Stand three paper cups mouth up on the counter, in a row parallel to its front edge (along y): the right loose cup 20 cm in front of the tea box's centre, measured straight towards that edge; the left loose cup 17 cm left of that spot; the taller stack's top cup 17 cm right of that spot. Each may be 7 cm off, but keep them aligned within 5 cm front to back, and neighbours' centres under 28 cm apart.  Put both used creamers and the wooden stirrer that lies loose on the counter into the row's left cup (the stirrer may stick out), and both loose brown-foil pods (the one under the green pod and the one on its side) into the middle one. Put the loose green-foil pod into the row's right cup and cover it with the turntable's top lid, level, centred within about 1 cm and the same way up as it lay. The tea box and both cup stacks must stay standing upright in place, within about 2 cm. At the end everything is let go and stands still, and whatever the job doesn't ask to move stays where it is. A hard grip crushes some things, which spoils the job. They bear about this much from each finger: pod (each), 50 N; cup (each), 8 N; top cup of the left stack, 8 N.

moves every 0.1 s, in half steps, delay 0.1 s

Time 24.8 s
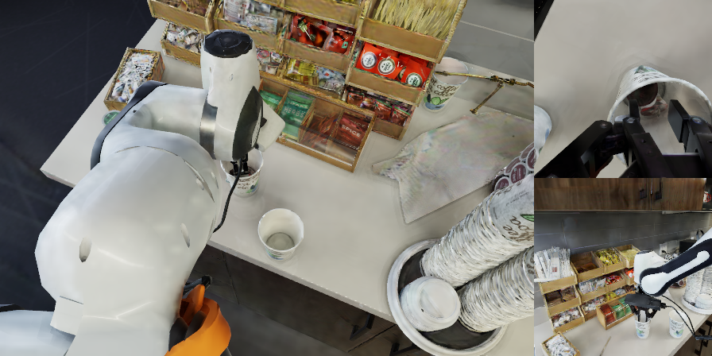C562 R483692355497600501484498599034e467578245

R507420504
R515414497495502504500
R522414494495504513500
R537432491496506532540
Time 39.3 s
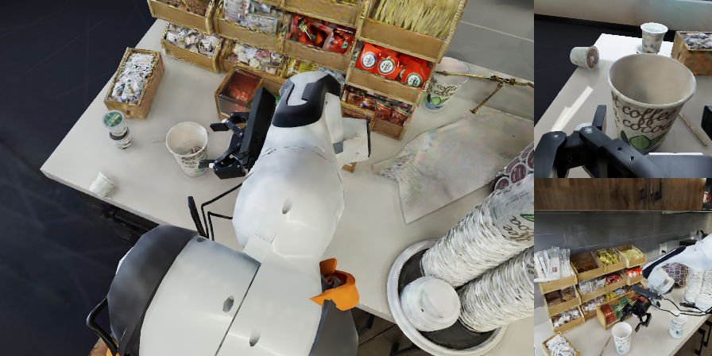C562 R465689367408536518519497598087e490596262

R571440437487496449500
R553450431488496445500
R548460431487498442500
R550464432488500440500
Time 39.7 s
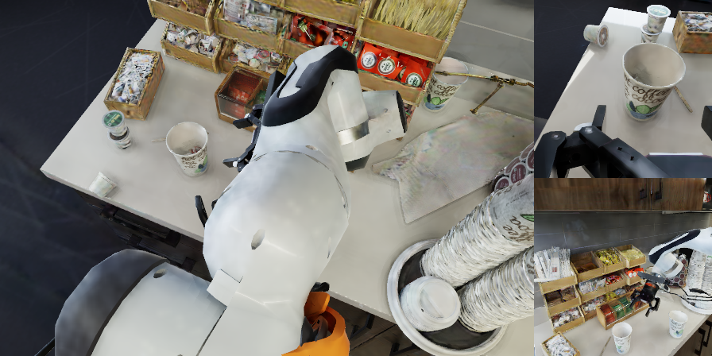C562 R479678358421559516516496599087e484585251

R553466436488502440500
R556466438489504439500
R560464440491504439500
R561464441491504439500
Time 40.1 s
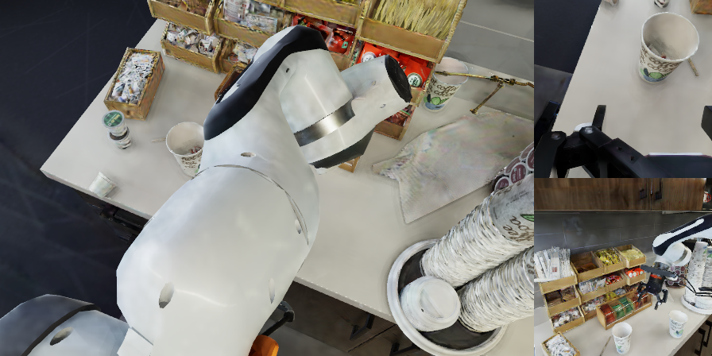C562 R486673351438577514516495599087e475578241

R563462442491502439500
R563462442492502440500
R564460444491504442500
R565458447491504442500
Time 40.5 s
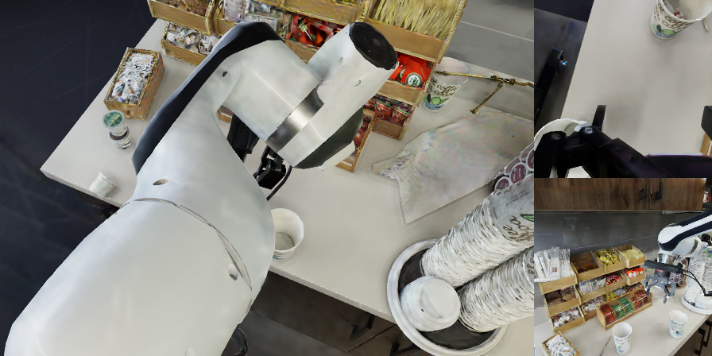C562 R495666343463592511515494599087e467574231

R565458450492504440500
R565456454494502441500
R564456456494502441500
R564456456494502441500
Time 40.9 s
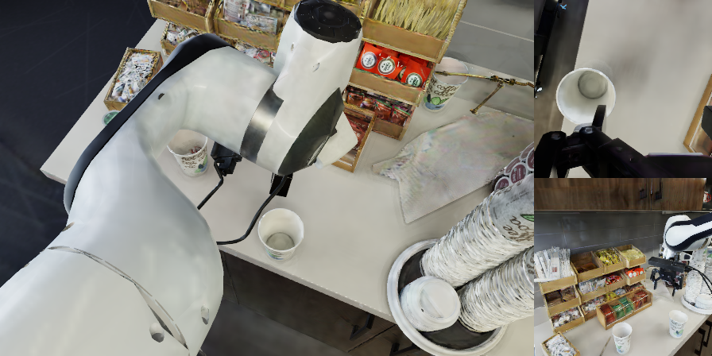C562 R506659335495600507514493599087e459572222

R568454458494502441500
R568452461494502441500
R571452460494502441483
R575450462494502441483
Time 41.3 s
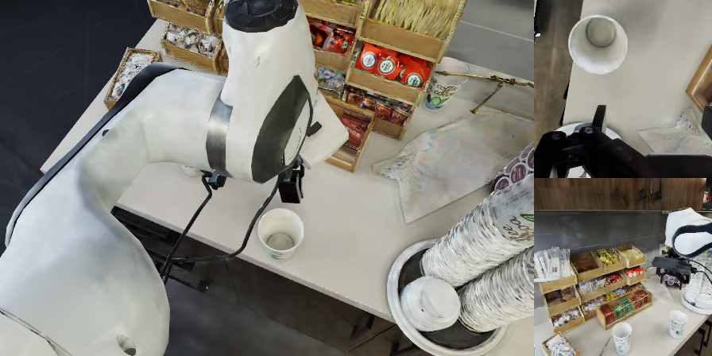C562 R515652328523597504513493599084e453572215

R576450463494502441487
R576448463494502441500
R575446465494502441500
R576444467494502441500
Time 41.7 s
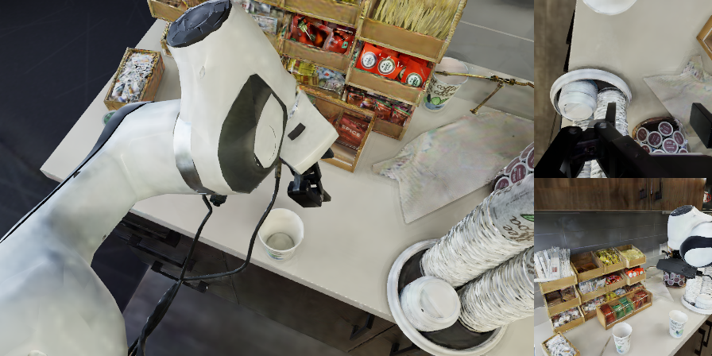C562 R525645322550587500512493599071e447572211

R575442469494500441500
R576442472494500441500
R576442472496500442500
R575440473496500442500
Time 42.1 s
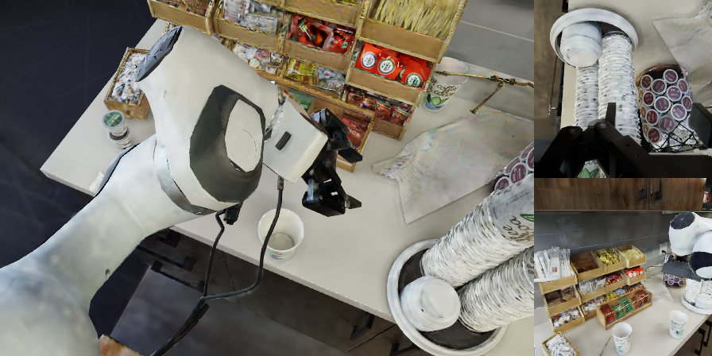C562 R534639317570572497511493599071e442573209

R576440476496500442500
R575438478494498441500
R574438480494498441500
R573438481494498441500
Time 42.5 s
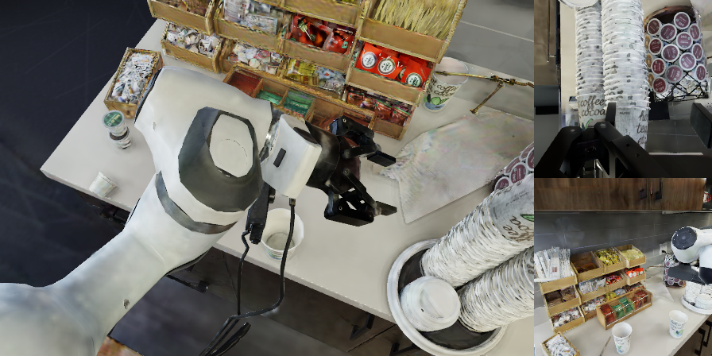C562 R546631311589545494510493599071e438574210

R573436484496498442500
R571436488496498442500
R573434489494498441500
R573434489494500441500
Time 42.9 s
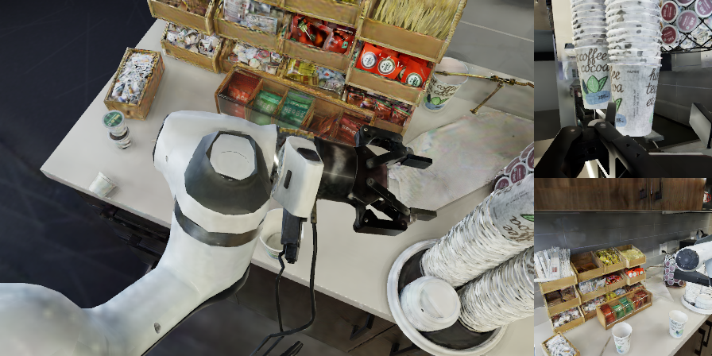C562 R555624307597522493508494599071e436575213

R572434490494500441500
R574436496495500444500
R555454508498498460500
R536470518499498477500
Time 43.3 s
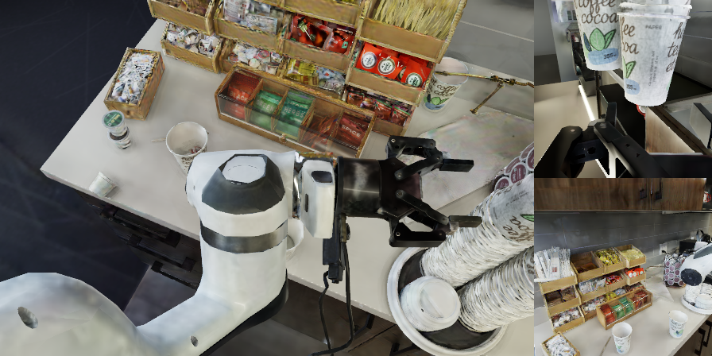C562 R565616302599493492508495600071e436575217

R518480524500496488500
R508478527500496491500
R506478526502496492500
R508478523501498494500
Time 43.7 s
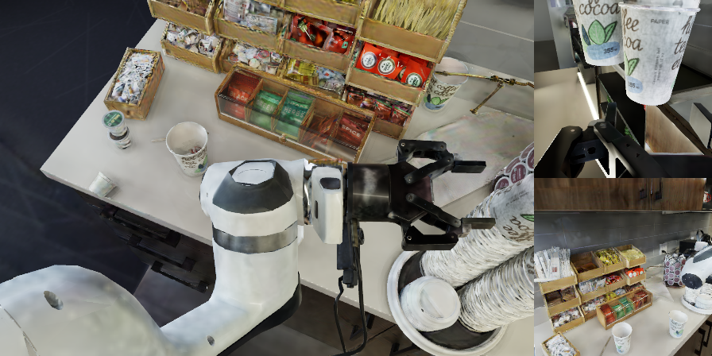C562 R567615302599487492507495600071e439574219

R509484521
R512490516
R510496510
R508500507
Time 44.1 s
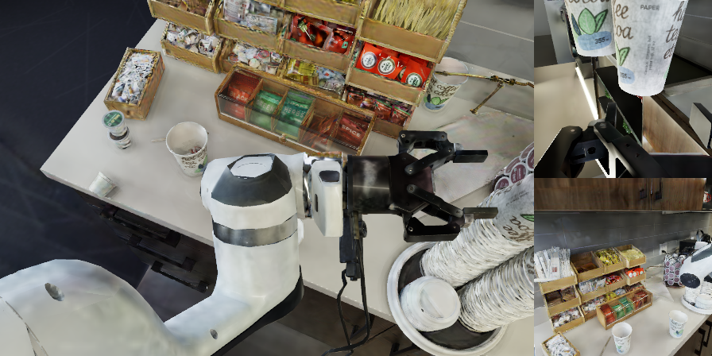C562 R568613305599486493506495600071e440574220

R503502502
hold
hold
R497498498
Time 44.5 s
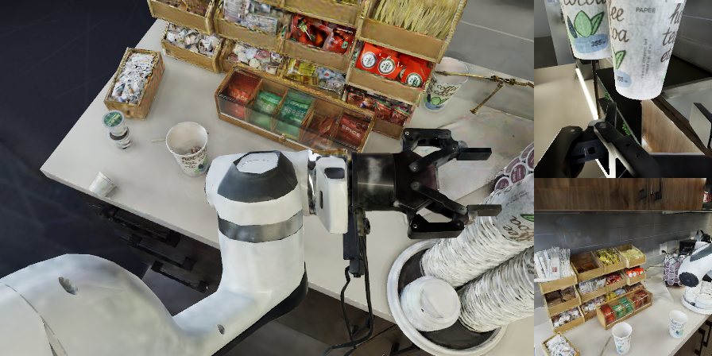C562 R569613305599486493506495600071e442573221

R497498498
R498498496
R498498496
R498498496
R498498496
R498498496
R525500493
R554500489
R578502489502500501500
R592508492
R591516501506496506500
R585520509506496506500
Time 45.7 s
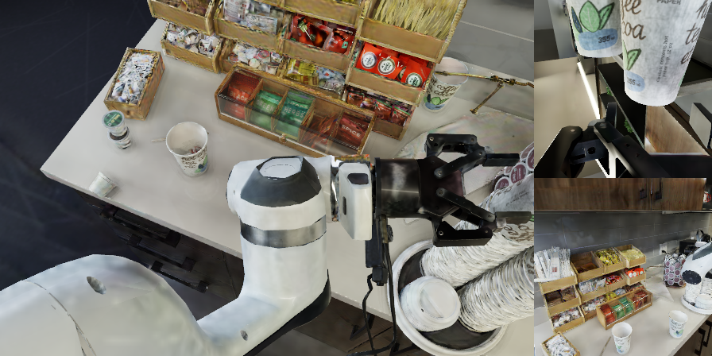C562 R578611301598483491508496600071e446573222

R576520511506496506500
R573518514506496506500
R558526515506494506500
R547534515506494506500
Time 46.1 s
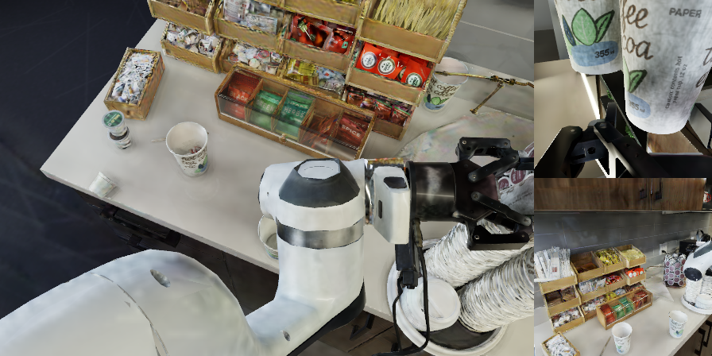C562 R587612301598483491508496600071e453572225

R533544514506496506500
R523550513506496506500
R517546510504498505500
R512540507
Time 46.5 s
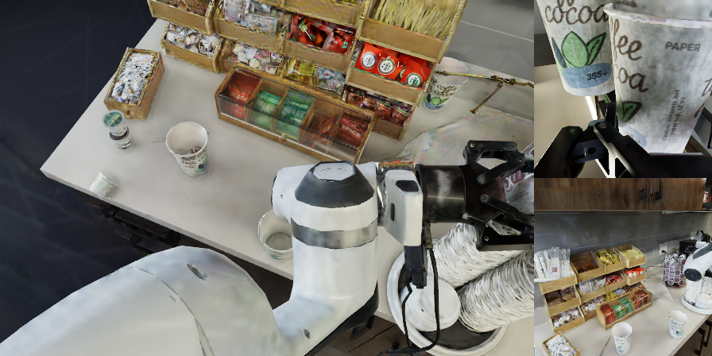C562 R590616302599485492507496600071e457572226

R509534508
R507532508
R504532509
R502532508
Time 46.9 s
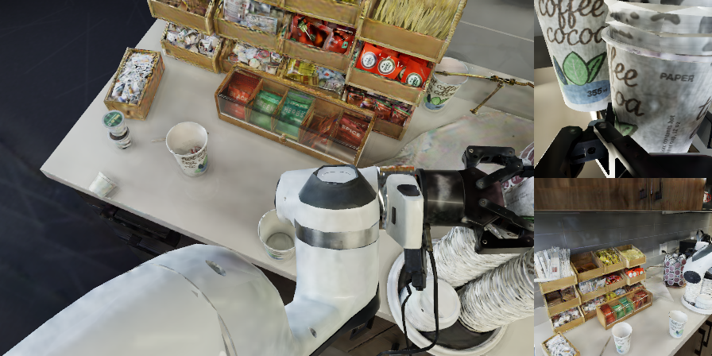C562 R591619302599485492507496600071e459573227

R502538508
R502544508505498503500
R502542508504498505500
R502542505504498505500
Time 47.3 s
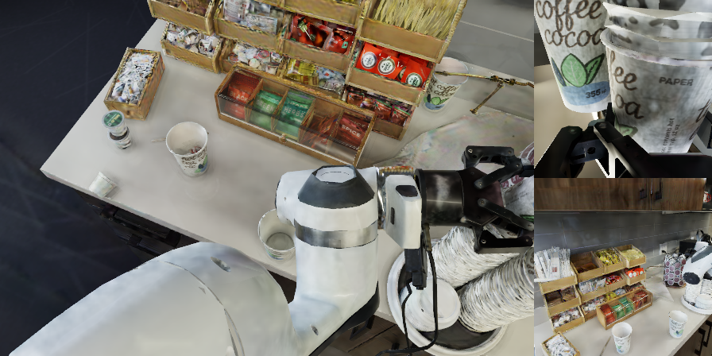C562 R591619303598484492507495600071e460573227

R502524504503498506500
R502506504503498506500
R503490502503498506500
R503476502503498506500
R503464499503498506500
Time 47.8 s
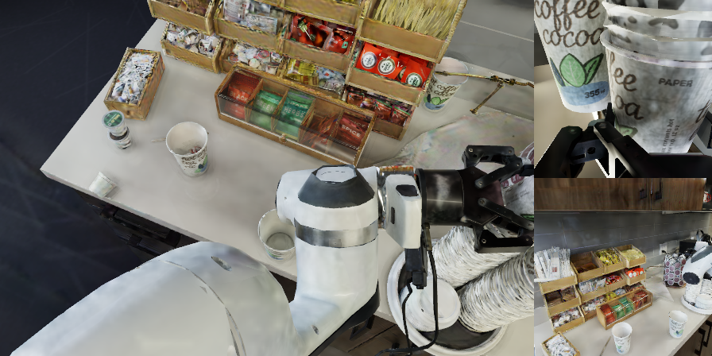C562 R591619303598484492507495600071e460573227

R502458497502498505500
R499452497502498505500
R499448497503498506500
R498438499502498508500
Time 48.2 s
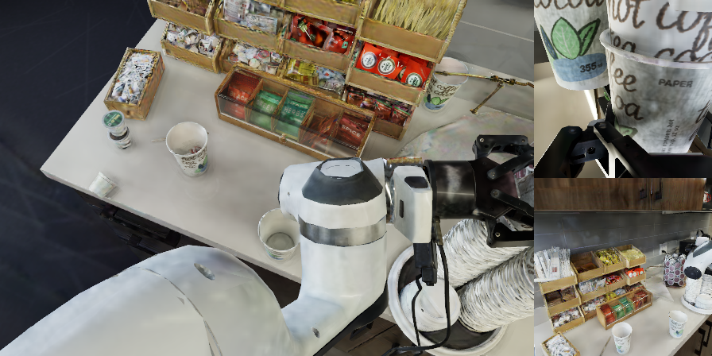C562 R592610303598483493506495600071e456572225

R497432501502500508500
R497426501502500508500
R496426502502498508500
R498426503502498508500
